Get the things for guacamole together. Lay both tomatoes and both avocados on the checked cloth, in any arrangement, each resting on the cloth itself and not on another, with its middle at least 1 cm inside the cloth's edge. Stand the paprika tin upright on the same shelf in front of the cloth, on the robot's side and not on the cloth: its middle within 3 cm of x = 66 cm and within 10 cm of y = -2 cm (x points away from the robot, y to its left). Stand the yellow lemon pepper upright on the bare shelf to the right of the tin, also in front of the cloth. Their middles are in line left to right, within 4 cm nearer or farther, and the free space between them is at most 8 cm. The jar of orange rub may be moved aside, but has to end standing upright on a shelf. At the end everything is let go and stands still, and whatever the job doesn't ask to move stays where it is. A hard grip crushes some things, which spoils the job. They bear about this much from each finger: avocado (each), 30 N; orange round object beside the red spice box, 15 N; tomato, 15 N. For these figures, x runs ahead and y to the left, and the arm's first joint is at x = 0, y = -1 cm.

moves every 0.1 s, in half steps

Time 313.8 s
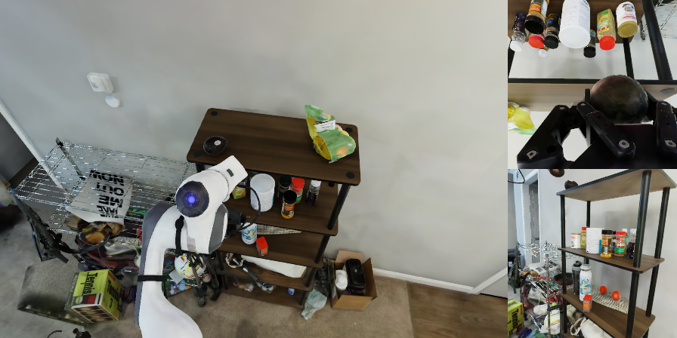C550 R484683392513568572401501517063e464697240

R538584474503510501500
R542584476504510500500
R542586476507510501500
R543594478507510501500
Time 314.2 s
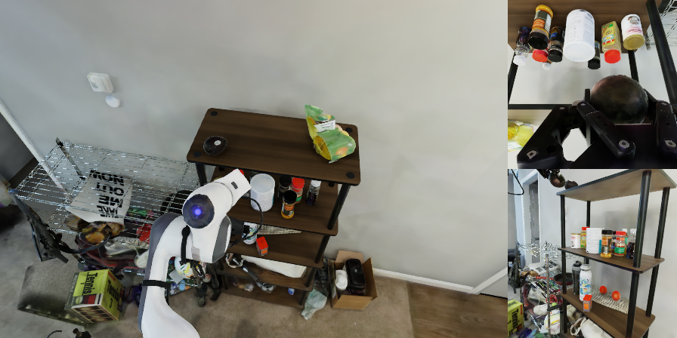C550 R486696391514569571402501519063e462699236

R538578478507510501500
R539580476507510501500
R539582476507510501500
R541592475507510501500
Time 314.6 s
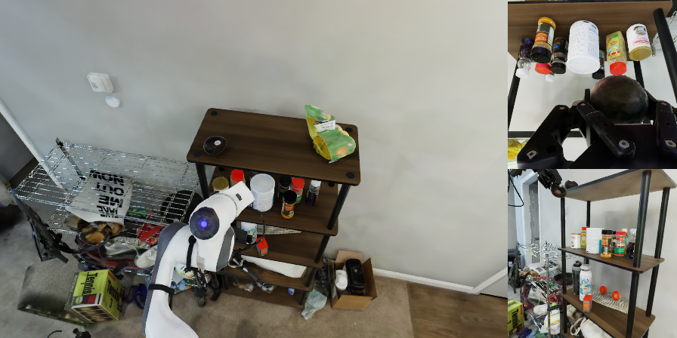C550 R489707390515569571402500521063e460700232

R537576477506510499500
R539580476506510499500
R539582476506510499500
R540592477506510499500
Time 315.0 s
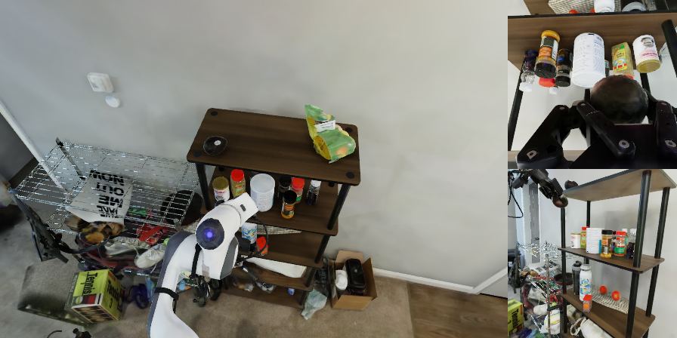C550 R492719389517570570403500523063e459701230

R536576478506510499500
R536578478506510499500
R536580478506510499500
R537590477506510499500
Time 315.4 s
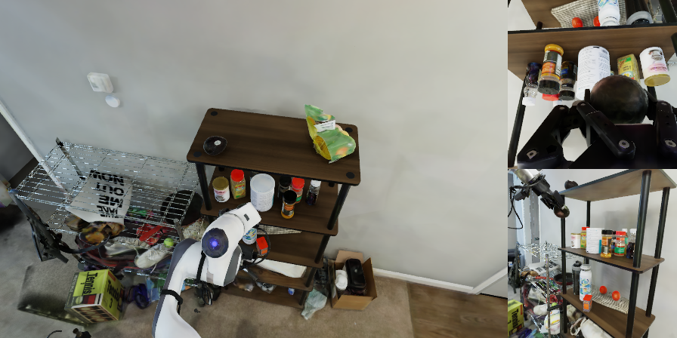C550 R495731388518570569403500525063e459702229

R535574476506510499500
R536576475506510499500
R537578477506512499500
R539586476506512499500
